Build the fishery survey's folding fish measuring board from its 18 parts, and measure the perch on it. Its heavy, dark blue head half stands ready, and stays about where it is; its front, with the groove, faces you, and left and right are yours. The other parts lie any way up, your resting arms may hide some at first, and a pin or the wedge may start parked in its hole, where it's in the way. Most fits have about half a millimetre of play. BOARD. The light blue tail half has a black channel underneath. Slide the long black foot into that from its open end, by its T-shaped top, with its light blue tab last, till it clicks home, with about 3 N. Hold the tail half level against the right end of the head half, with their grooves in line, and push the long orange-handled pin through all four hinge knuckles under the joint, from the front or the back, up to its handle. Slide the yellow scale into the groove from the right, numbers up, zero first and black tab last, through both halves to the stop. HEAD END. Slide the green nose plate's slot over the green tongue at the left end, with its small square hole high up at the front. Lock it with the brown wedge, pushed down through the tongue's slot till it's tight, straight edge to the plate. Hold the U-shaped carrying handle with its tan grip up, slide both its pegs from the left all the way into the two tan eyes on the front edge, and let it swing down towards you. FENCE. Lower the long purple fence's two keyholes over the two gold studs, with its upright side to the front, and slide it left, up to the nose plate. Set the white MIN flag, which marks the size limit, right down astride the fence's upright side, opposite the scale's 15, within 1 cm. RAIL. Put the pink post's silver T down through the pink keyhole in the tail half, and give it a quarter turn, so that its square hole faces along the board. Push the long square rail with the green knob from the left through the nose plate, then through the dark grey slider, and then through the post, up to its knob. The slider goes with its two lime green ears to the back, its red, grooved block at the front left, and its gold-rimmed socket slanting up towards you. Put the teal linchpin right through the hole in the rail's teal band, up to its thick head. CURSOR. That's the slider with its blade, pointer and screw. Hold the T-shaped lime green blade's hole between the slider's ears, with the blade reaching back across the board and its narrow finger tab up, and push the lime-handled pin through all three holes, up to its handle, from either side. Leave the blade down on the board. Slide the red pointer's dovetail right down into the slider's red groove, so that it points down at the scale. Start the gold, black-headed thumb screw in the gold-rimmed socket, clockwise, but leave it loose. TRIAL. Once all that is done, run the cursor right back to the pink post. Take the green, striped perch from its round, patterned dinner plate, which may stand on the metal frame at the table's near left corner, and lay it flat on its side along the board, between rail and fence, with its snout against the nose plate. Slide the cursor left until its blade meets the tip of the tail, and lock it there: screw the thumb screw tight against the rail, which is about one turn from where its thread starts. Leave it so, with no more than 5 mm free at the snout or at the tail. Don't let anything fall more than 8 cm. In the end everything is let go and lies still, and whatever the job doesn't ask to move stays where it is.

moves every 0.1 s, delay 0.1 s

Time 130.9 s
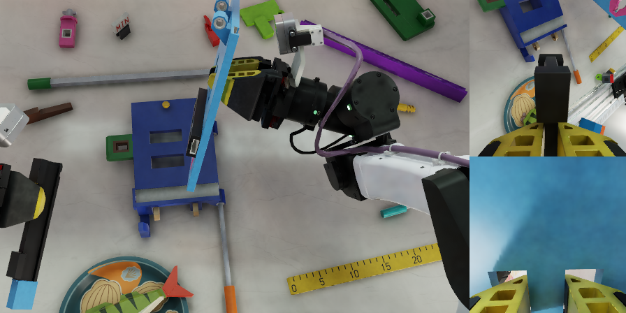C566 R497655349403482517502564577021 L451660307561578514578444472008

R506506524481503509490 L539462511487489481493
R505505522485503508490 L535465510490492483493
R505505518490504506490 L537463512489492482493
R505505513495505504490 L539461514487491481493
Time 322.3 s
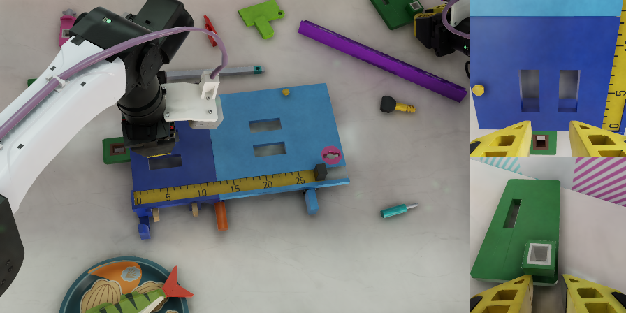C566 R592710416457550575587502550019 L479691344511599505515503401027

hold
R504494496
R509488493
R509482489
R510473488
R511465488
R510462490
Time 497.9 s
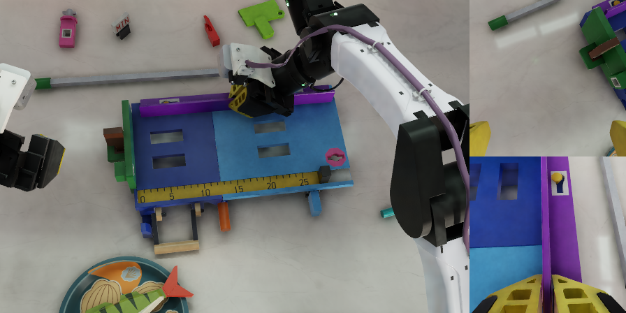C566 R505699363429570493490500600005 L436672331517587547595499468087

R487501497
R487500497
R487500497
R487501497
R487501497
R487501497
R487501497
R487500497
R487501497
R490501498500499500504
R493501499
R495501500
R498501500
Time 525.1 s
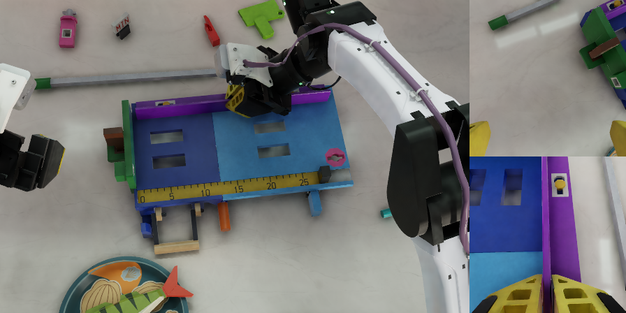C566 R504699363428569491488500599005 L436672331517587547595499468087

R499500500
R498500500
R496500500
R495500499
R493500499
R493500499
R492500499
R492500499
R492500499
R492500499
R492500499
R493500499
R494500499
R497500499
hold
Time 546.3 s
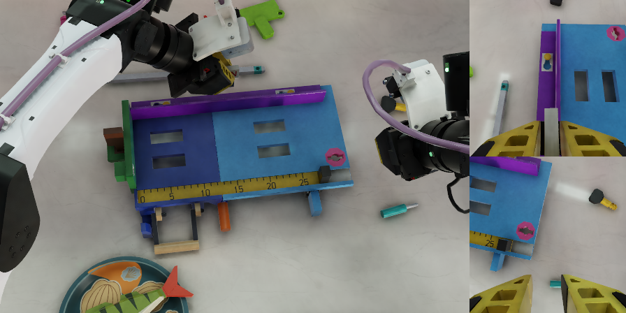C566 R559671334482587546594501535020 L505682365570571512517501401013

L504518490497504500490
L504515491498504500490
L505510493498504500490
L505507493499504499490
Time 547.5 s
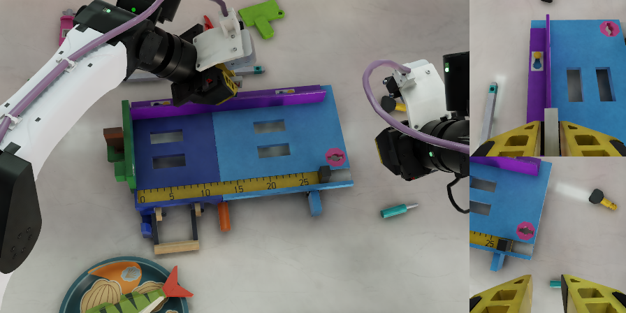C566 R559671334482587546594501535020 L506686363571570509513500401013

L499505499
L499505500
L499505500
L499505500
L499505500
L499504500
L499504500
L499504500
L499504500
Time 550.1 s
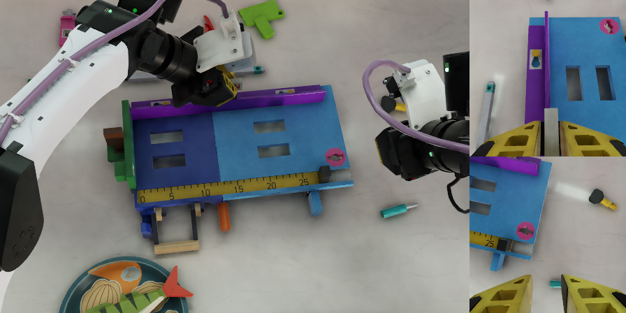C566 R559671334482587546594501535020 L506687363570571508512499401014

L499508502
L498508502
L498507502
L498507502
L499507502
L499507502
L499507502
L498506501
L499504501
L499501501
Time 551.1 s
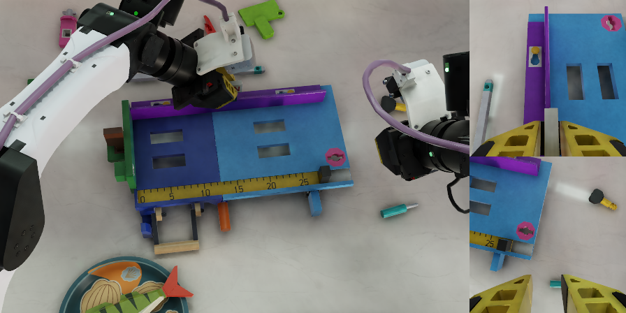C566 R559671334482587546594501535020 L506689363570571508512499401014

L499500502
hold
hold
hold
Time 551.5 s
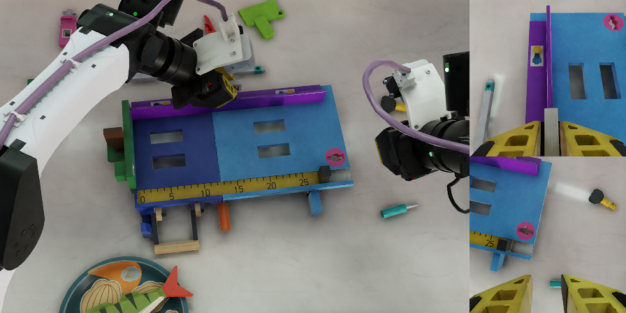C566 R559671334482587546594501535020 L506689363570571508513499401014

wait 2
L501500498
L502501498
L502501498
L502499499
L502499499
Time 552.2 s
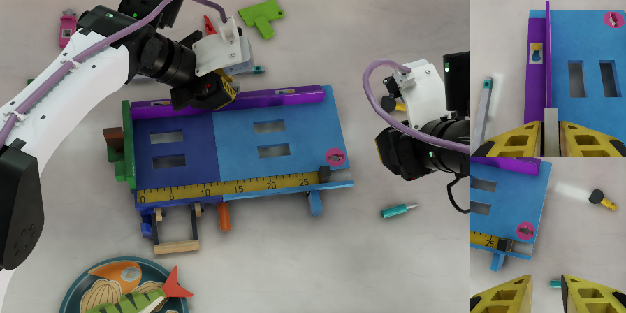C566 R559671334482587546594501535020 L506690363570571508513499401014

L502500499
L502501499
L502501500
L502501500
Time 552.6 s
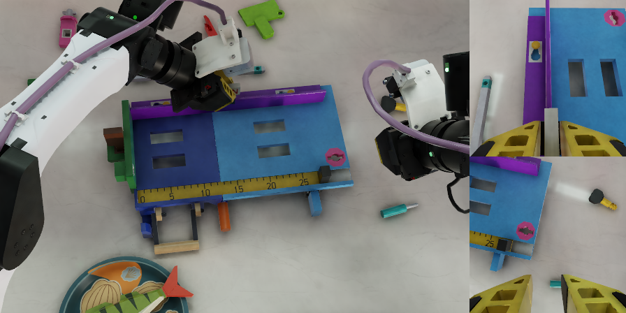C566 R559671334482587546594501535020 L505691363570571508513499401014

L502501500
L502501500
L502501500
L502500500
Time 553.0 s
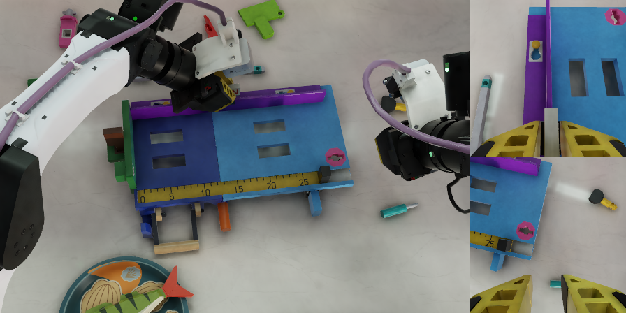C566 R559671334482587546594501535020 L506691363570571508513499401014

L502500500
L502500500
L502500500
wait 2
L501502500
L501504500
L501506501
L500506501
L500506501
L500506501
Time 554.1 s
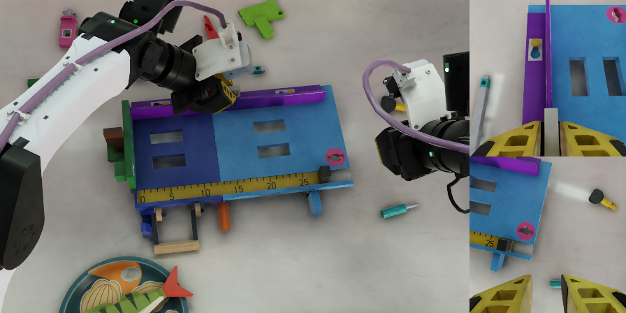C566 R559671334482587546594501535020 L506693363570571508513499401014

L500505501
L500504501
L500503501
L500502501
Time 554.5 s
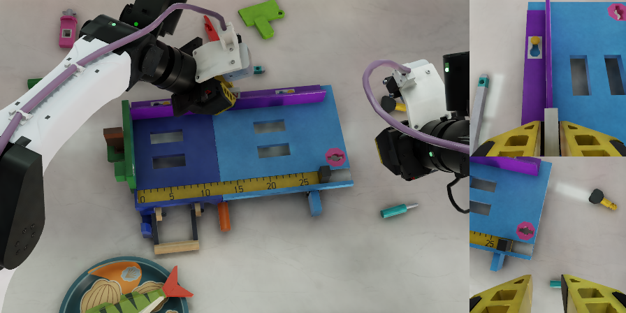C566 R559671334482587546594501535020 L506694363570570508512499401014

L500502501
L500502501
hold
hold
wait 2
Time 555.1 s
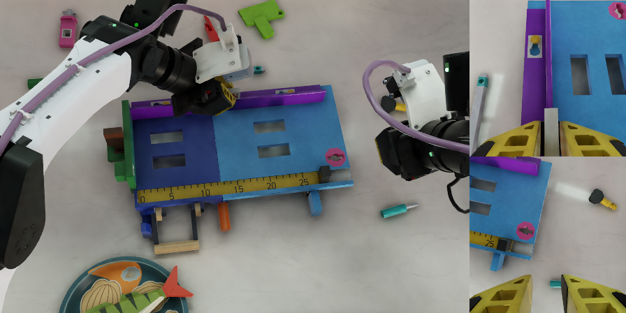C566 R559671334482587546594501535020 L506694363570571508512499401014

hold
L500500500500500500517
L500500500500500499517
L500500500500500500514
L499501498
L499500498
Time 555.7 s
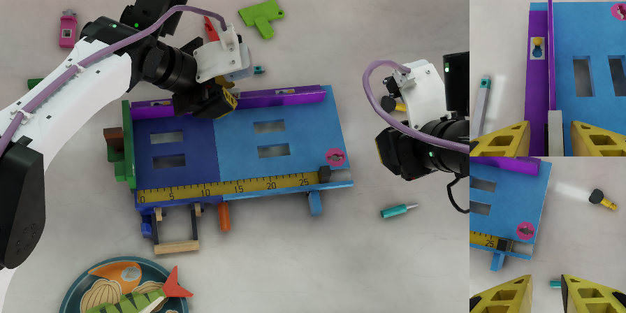C566 R559671334482587546594501535020 L506694364571570509512500401029

L499500498
L495494498
L491487497
L486476496
L482465496
L480455497
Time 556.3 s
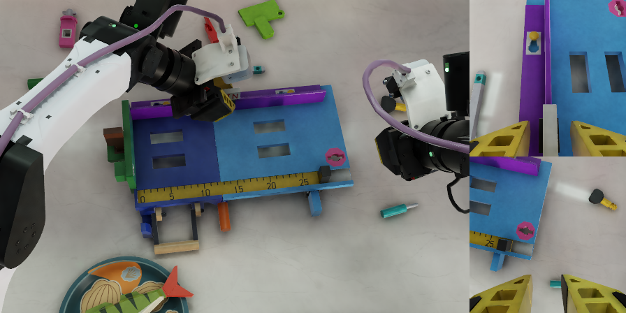C566 R559671334482587546594501535020 L505695362570571507513497401029

L480446498503501498500
L486450496504502497500
L492454494505503497500
L497458494505503497500
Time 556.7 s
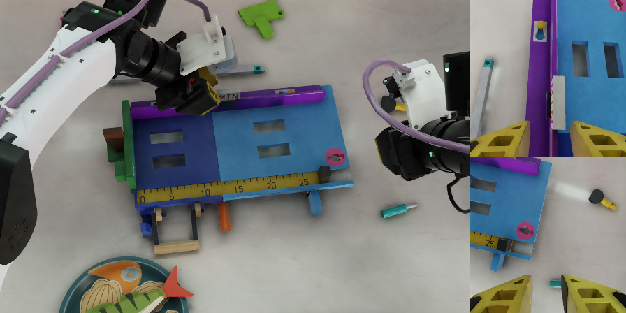C566 R559671334482587546594501535020 L499692363568573506515494401029

L499461495505503496500
L499462496506503496500
L499463497506503496500
L499465498506502497500
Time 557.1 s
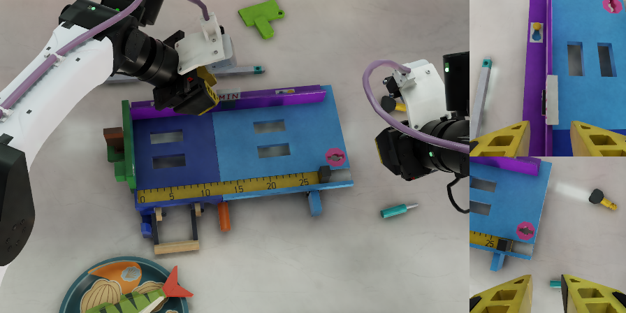C566 R559671334482587546594501535020 L499689362569573505514494401029

L500473500505501497500
L499487500
hold
L499508500
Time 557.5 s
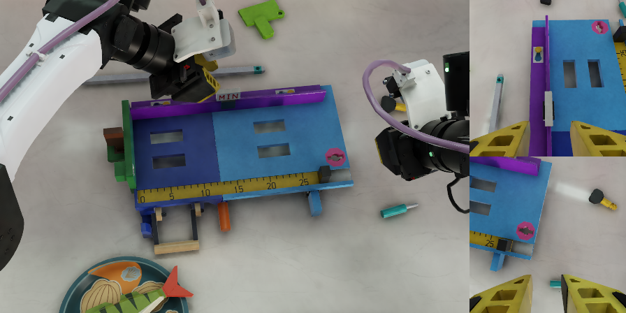C566 R559671334482587546594501535020 L499679362571569509512500401029

L499509500
L500508500
L500508500
L500508500
L500508500
L500508500
L500508500
L500508500
L491510506497495503523
L483512513496489504523
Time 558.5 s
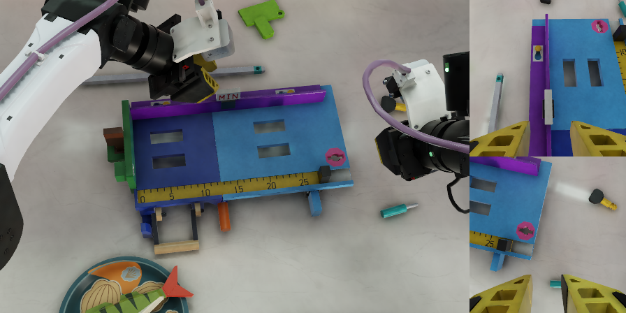C566 R559671334482587546594501535020 L499680362571570509512500401034

L472515521495483506512
L464517527495477508500
L461516531496474508500
L462514532497473508500
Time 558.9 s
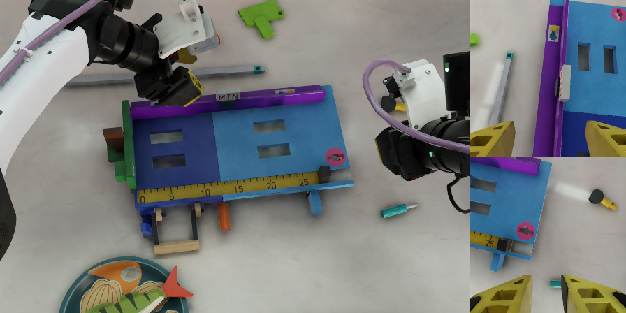C566 R559671334482587546594501535020 L491684366566574513526494404051

L462510533498473507500
L462507534499472507500
L462507534500472506500
L461509534500471506500
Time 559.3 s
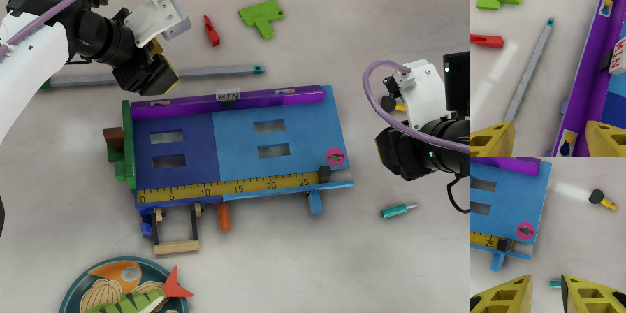C566 R559671334482587546594501535020 L479688373557579524549492413051

L461510534500471506500
L460510535501471505500
L460511535501470505500
L460514535501470505500
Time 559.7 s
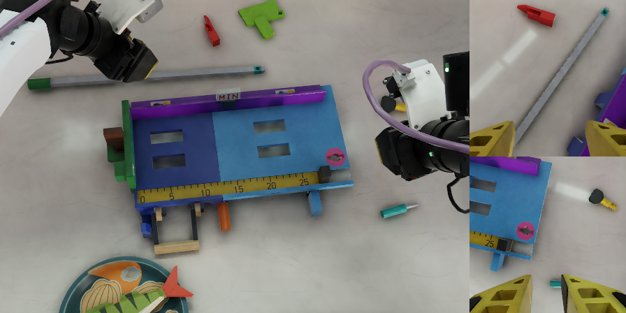C566 R559671334482587546594501535020 L468690380545582535569493428051

L459517535501470505500
L459516535501470504500
L458513537503469504500
L458508539505469504500
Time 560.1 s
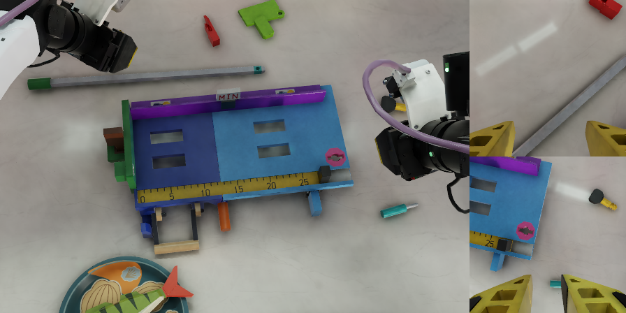C566 R559671334482587546594501535020 L457696386532585542585493448051

L459502541507469504500
L462498540508471504500
L468496534508476503500
L472496530508479503500
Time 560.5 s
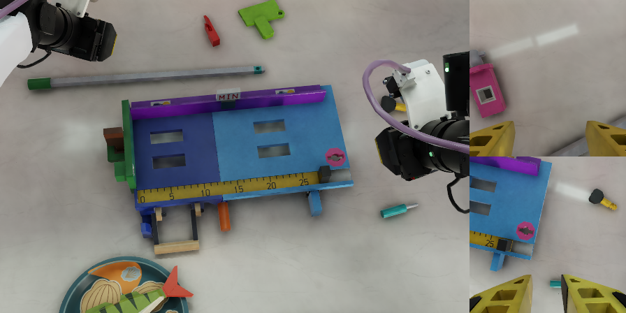C566 R559671334482587546594501535020 L446700392519586547596495471051

L475496527508482503500
L477495527508483503500
L479494526508485503500
L483493523508488503500
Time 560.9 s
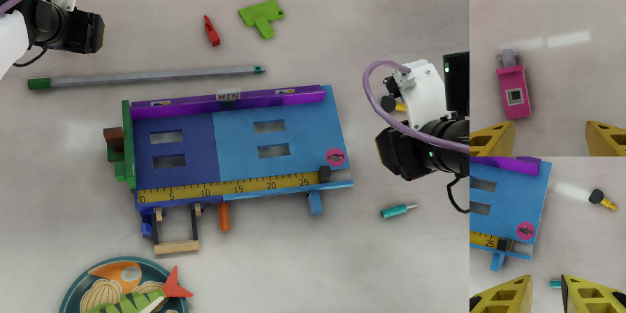C566 R559671334482587546594501535020 L441701396511586550599497484051

L484493522508489503500
L485493521507489503500
L484494522507489502500
L483494521507489503500
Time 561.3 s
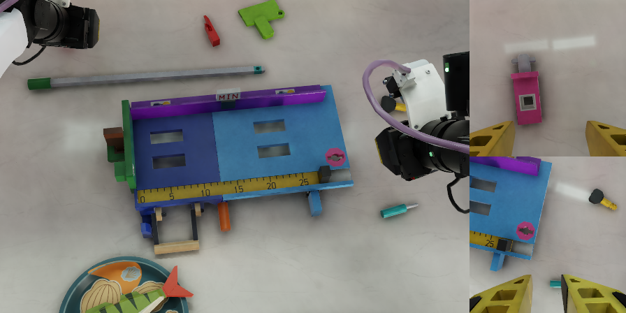C566 R559671334482587546594501535020 L439702398507585552600497491051

L483495519507489503500
L486494517507491503500
L489493517507493503500
L491492516507494503500
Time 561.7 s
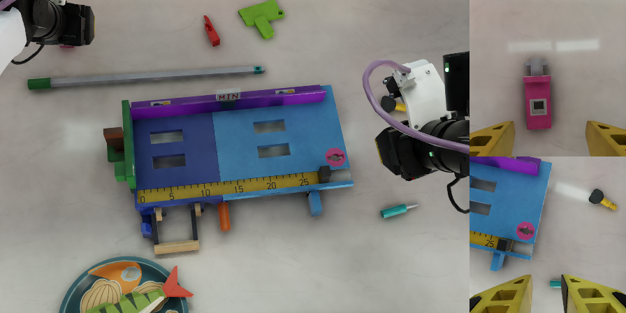C566 R559671334482587546594501535020 L436702399504585552600498496051

L491493516506495503500
L491493516506495503500
L492493515506495502500
L493494512505495502500
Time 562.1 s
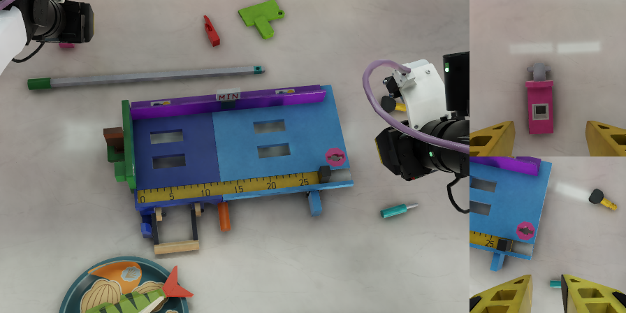C566 R559671334482587546594501535020 L436702400503584554600498497051

L495495508504497501500
L497497506503498501500
L499498503
hold
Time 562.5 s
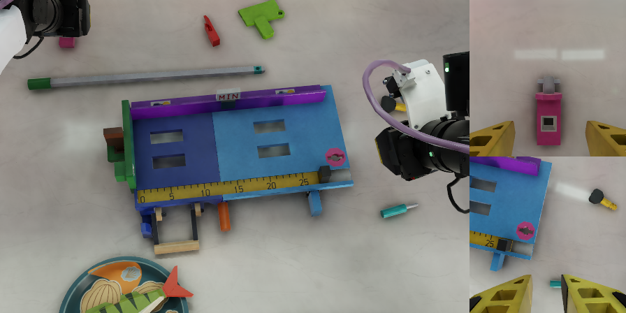C566 R559671334482587546594501535020 L434701403500582557600500501051

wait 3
L501506502
L501512506
L501516508
L501517509500501500500
